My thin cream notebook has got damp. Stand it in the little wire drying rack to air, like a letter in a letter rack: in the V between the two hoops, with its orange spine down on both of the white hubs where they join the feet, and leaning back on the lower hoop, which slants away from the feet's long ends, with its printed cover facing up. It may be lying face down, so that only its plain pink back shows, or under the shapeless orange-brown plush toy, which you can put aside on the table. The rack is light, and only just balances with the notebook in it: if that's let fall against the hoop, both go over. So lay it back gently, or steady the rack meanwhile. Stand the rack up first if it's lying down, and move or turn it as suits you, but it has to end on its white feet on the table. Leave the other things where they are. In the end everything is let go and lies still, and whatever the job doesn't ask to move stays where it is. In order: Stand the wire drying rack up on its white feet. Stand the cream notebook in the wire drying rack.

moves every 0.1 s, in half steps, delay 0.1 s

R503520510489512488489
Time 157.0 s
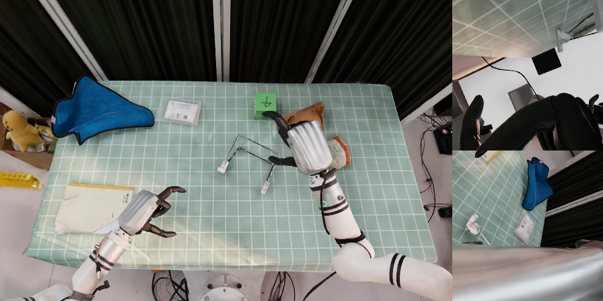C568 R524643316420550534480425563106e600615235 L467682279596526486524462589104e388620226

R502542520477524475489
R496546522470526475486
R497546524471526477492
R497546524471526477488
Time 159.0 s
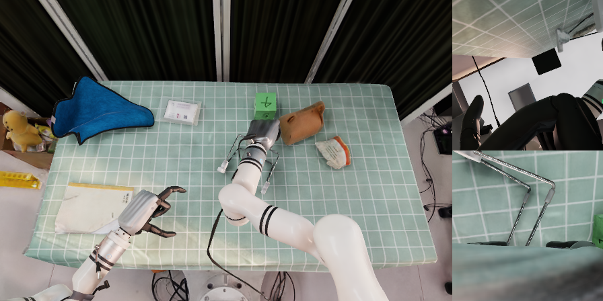C568 R526691334500600508509492599044e545620254 L467682279596526486524462589104e388620226

hold
hold
R501518502
R502536503
R500546500502498499494
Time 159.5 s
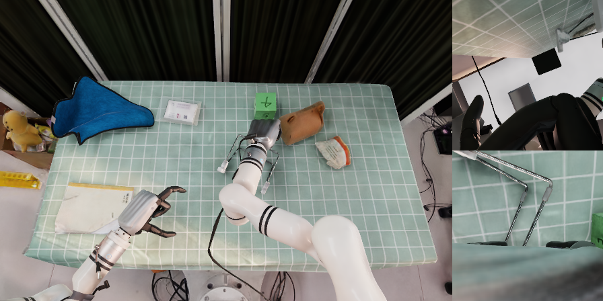C568 R527693334500600509509491599044e544621254 L467682279596526486524462589104e388620226

R498544501502498499494
R497528500499498498463
R497508500500498500466
R497498502500498500494
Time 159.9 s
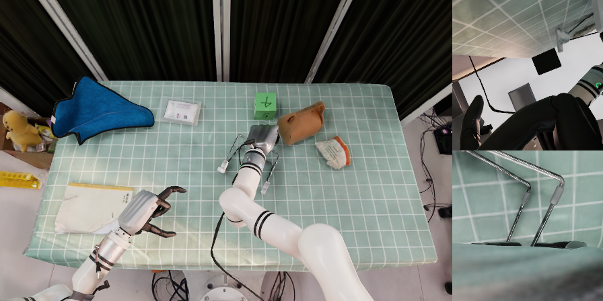C568 R527701334500600509509491599005e541626251 L467682279596526486524462589104e388620226

hold
hold
hold
hold
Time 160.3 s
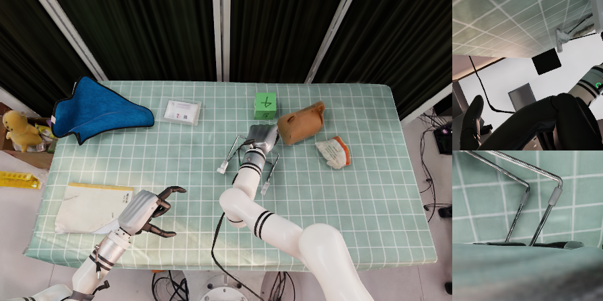C568 R526700334501600509508491599000e541625251 L467682279596526486524462589104e388620226

hold
R491472484496500501500
R484444467491500501500
R481432460490502503500
R483436456488502501500e515440524
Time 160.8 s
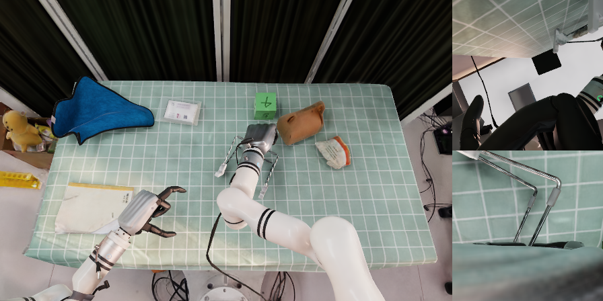C568 R524693330500600505507495600000e544620254 L467682279596526486524462589104e388620226

R475442451487502502500e506442518
R473444448486500500500
R470452440484500502500
R469456439485500503500
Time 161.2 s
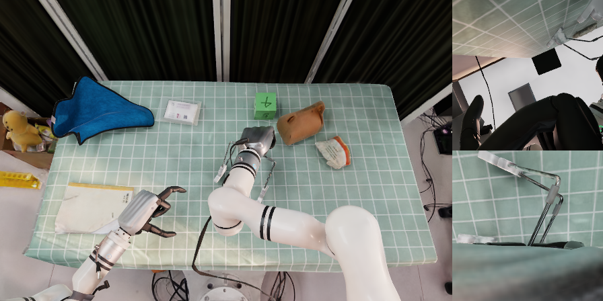C568 R520683322500600496508504600000e546611257 L467682279596526486524462589104e388620226

R466466436486496500500
R466472436486492500500
R468478444486482500500
R475478459487474499500
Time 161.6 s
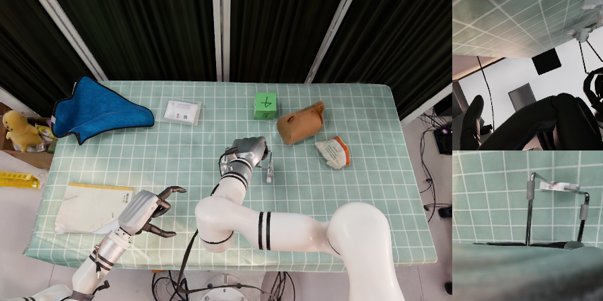C568 R512676307500599484503516599000e545605258 L467682279596526486524462589104e388620226

R481478477490468500500
R483480490493462500500
R485482496493460500500
R485486493493460500500
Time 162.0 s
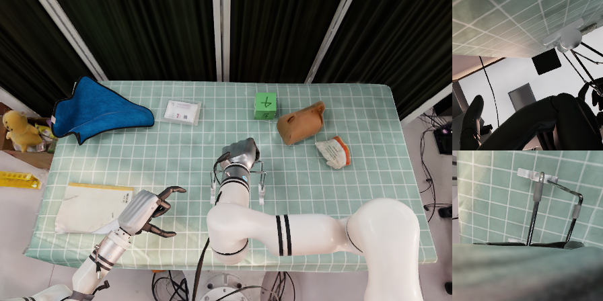C568 R509672303505597478483523596000e550601259 L467682279596526486524462589104e388620226

R487492495496460501500
R487498495494458499500
R488502494494458499500
R488504494497460500500
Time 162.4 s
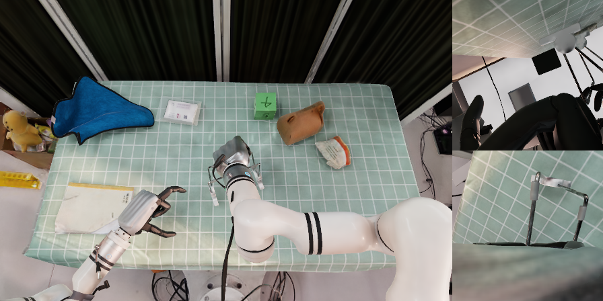C568 R505670302515596477452528583000e561597259 L467682279596526486524462589104e388620226

R490506493496460498500
R490508493496460498500
R488508494494460499500
R488508494494458499500
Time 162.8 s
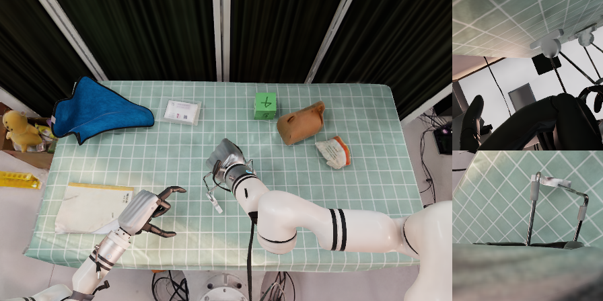C568 R503671301524595481430531564000e569595257 L467682279596526486524462589104e388620226

R489506495494460499500
R491508494494462499500
R492516496496470501500
R495524496497480502500
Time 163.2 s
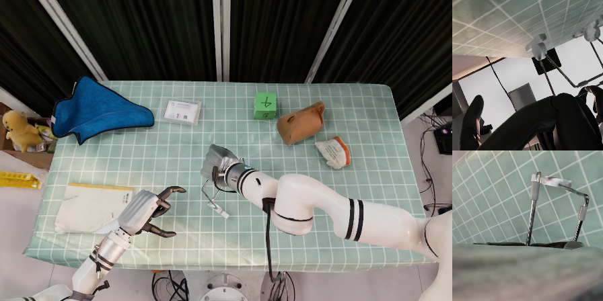C568 R501672300532594486416534542000e574593256 L467682279596526486524462589104e388620226

R500530497498488501500
R500532497498492501500
R500528497
R500524497
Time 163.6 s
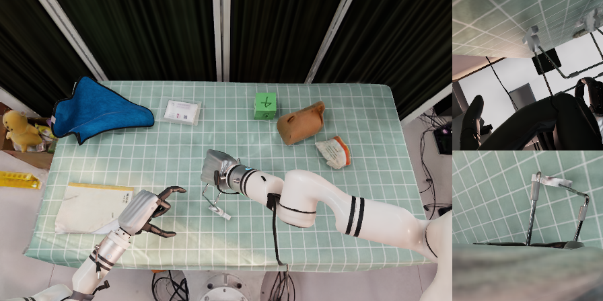C568 R501677300532594489412534532000e575595256 L467682279596526486524462589104e388620226

R499514498
R500506500
hold
hold
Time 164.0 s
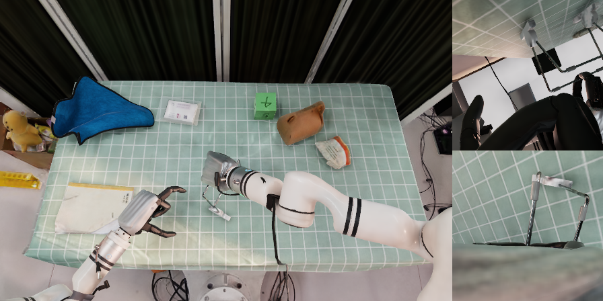C568 R501679300532594489412534532000e575597256 L467682279596526486524462589104e388620226

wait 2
R500502497499500498531
R502502499499500498531
R500502500500500500520
R502502499500500500506
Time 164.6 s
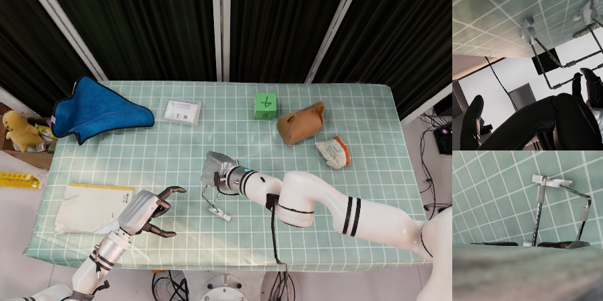C568 R501679300532594489412534532022e575596256 L467682279596526486524462589104e388620226

hold
hold
hold
R500494500500500500507 L464502494500492520493
R500488500500500500507 L427506488501484539493
